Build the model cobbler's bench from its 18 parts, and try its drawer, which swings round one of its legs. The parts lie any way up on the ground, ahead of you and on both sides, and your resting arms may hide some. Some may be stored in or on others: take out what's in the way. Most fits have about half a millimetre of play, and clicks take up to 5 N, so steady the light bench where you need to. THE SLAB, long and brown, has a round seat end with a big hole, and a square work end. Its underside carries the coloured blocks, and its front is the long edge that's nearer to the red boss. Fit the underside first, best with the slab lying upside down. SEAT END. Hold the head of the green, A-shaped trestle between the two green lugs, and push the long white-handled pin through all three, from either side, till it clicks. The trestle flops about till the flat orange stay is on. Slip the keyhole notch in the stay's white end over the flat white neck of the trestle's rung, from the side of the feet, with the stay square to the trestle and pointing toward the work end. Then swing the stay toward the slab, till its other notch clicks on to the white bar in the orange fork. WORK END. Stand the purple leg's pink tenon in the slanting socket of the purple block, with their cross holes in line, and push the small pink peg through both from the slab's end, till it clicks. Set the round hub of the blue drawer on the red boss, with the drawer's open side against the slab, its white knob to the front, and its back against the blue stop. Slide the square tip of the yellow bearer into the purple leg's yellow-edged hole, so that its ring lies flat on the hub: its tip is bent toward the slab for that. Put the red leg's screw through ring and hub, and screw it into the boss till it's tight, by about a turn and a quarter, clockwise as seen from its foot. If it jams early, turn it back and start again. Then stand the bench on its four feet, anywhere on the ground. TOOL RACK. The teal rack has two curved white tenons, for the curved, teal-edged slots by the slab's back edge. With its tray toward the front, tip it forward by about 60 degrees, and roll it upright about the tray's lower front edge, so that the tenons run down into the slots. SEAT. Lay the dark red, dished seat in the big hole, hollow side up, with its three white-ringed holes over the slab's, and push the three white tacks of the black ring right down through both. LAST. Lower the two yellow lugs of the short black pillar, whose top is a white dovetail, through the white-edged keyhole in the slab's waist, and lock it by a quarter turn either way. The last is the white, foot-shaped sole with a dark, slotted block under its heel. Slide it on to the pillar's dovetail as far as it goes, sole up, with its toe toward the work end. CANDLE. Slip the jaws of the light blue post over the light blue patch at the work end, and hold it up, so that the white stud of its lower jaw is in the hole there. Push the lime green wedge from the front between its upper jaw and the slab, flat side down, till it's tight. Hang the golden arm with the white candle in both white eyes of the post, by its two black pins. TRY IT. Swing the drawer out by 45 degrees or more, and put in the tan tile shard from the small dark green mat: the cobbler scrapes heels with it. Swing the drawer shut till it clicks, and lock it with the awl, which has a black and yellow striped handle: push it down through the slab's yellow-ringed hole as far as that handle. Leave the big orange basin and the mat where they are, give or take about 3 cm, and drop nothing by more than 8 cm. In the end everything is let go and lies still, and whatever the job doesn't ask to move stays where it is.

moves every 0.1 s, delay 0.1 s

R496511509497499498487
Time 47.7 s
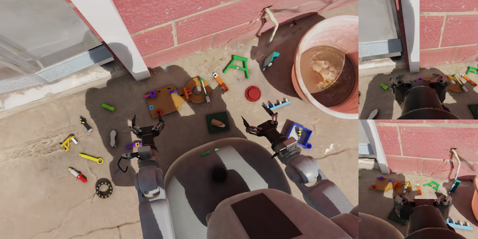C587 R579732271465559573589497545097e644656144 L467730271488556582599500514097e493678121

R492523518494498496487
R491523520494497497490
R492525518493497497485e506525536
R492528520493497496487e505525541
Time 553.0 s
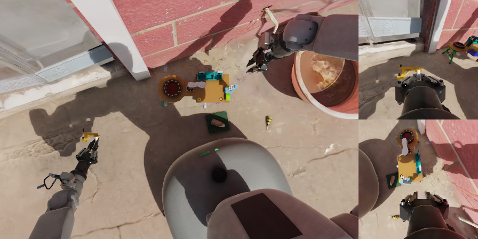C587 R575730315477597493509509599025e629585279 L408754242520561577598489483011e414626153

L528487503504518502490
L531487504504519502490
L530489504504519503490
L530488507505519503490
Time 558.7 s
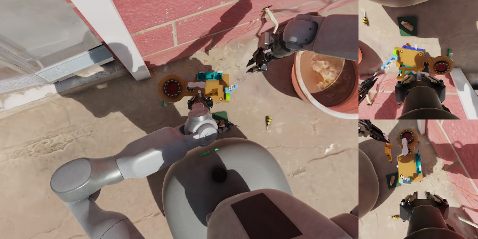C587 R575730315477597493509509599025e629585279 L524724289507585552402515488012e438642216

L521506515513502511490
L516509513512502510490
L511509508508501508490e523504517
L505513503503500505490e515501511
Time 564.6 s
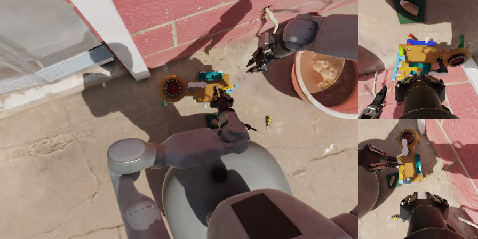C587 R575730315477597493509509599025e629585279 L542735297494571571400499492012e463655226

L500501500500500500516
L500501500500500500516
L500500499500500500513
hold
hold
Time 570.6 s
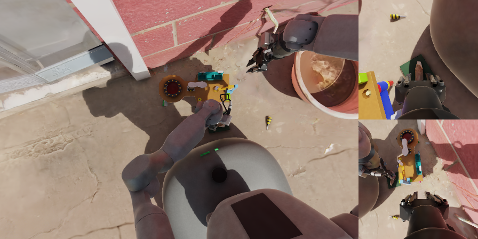C587 R575730315477597493509509599025e629585279 L550783260525596491465500406051e472674210

L501506499500501500460e500497505
L499502500500501500460
L500499502501500500460
L501499501500500500472
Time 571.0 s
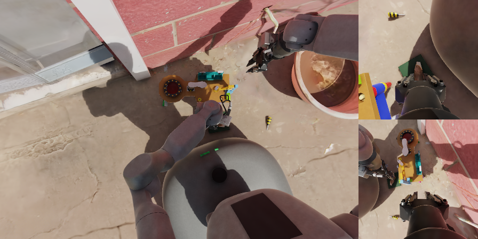C587 R575730315477597493509509599025e629585279 L551785259525596491465500406029e472674210

L501500500500501500472
L500500500500501500472
L500496501
L500492501
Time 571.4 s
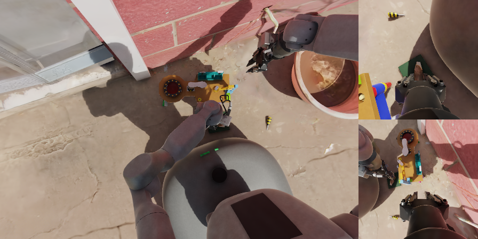C587 R575730315477597493509509599025e629585279 L551785259525596491464500407029e472674211

L500483500
L500477500
L502473501
L502471501
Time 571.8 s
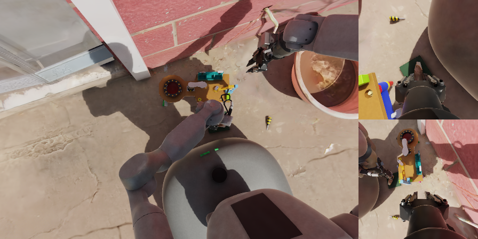C587 R575730315477597493509509599025e629585279 L550778259524597490464500407029e469672211

L501482502
L502493502
hold
hold
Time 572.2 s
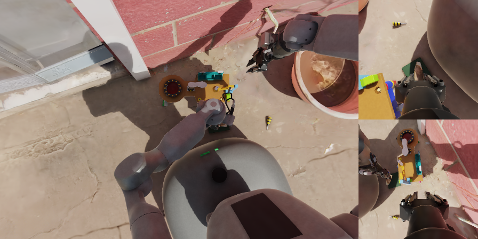C587 R575730315477597493509509599025e630584278 L551772259525596491464500407029e464670210

R495494489500507499500 L487492498500499495490
R490487478500513499500 L475485496500499491490
R489487476499510501500 L474488498500499493490
R489490475500511501500 L480487496499497493490
R489489474501515499500e508488493 L477485494498495491490
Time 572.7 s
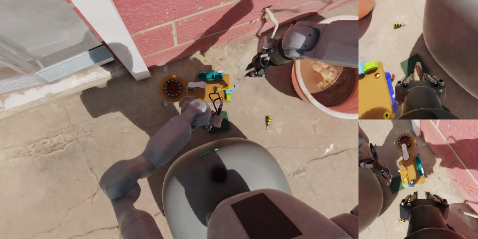C587 R572726309478597499527507596025e634581276 L542767257536593490466503406029e455669204

R489491475500510500500e498486496 L476491497499495494490
R490494477500510500500 L477493498498493496490
R489495474501515499500 L476491494497490495490
R483495469500517499500e495494500 L468494496497487497490
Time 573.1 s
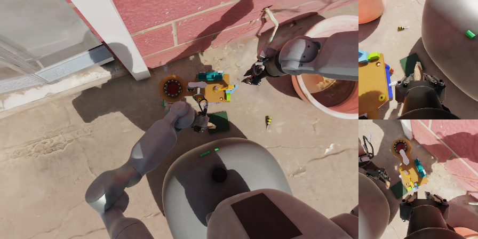C587 R568723300479598505547505588025e634578275 L531764256544590492477502403029e446666196

R481497470500516500500e488494503 L473495496497487498490e480490481
R482501474501516499500 L478497496497487499490e484491484
R482505474501517499500 L476500496497487501490
R479508475501516500500 L480501496498487501490
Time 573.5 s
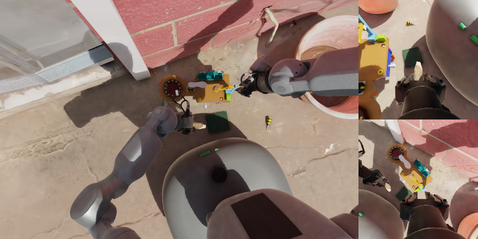C587 R562722292482598512566503575025e631579276 L521763255546589496494498400029e439663189

R479511477500516500500 L481501497498487502490
R479515479500516499500 L482501496498487503490
R478517482501516499500 L483501497499487503490
R477521483501516500500 L484503497499487504490
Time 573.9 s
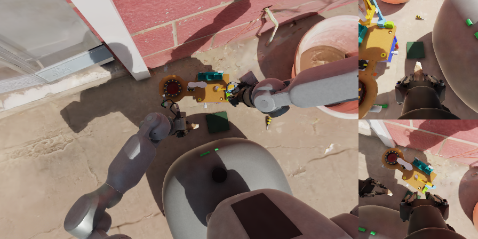C587 R554728285487598517583501555025e624587281 L513763254542591502514496401029e436662182

R477524485501517500500e480543510 L484504497499487505490
R477527489501517499500e482550508 L487503497499488504490
R475528491501517500500 L487503497499489504490
R482517496501510500500 L492502499500493503490
